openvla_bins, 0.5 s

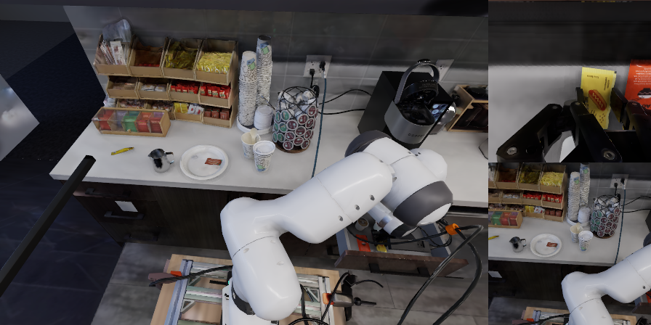R 582 346 1024, 0 69 73, -99 -7 7, 35. Camera 852, 0 -67 -74

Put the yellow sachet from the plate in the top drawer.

128 130 130 129 128 129 0
